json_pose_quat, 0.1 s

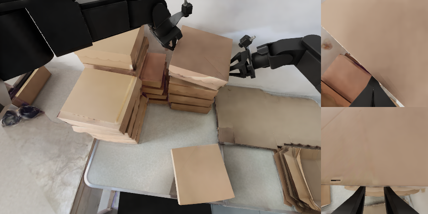R 624 -230 281, 17 76 -62, 97 -24 -2, 29. L 675 -20 345, 20 -39 -90, -87 -49 2, 0. Base. Camera 218 25 692, 50 0 -86, 0 -100 0
{"right": {"position": [0.624, -0.230, 0.281], "rotation": [0.276, -0.711, -0.553, -0.334], "gripper": 0.029}, "left": {"position": [0.675, -0.020, 0.345], "rotation": [0.124, 0.842, -0.490, 0.189], "gripper": 0.000}, "base": [0.000, 0.000, 0.000]}

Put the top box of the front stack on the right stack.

{"right": {"position": [0.633, -0.230, 0.281], "rotation": [0.278, -0.710, -0.551, -0.338], "gripper": 0.030}, "left": {"position": [0.681, -0.023, 0.343], "rotation": [0.126, 0.841, -0.490, 0.189]}}
